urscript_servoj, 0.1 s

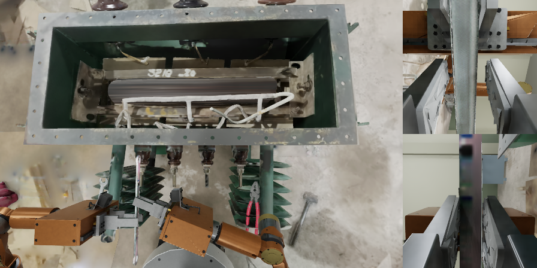R joints -56 91 87 -113 75 52 27, 426 20 947, 34 94 0, 0 0 -100, 12. L joints 33 102 -91 -101 -72 77 -32, 390 34 948, 1 -100 0, 0 0 100, 21. Camera 535 -126 1404, 7 5 -100, 1 -100 -5
servoj([-0.9777, 1.5807, 1.5194, -1.9753, 1.3049, 0.9064, 0.4773]) # right
rq_move(219) # right
servoj([0.5740, 1.7764, -1.5870, -1.7572, -1.2547, 1.3380, -0.5657]) # left
rq_move(193) # left

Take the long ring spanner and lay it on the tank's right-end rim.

rq_move(255) # right
servoj([0.5758, 1.7766, -1.5863, -1.7597, -1.2542, 1.3382, -0.5662]) # left
rq_move(164) # left
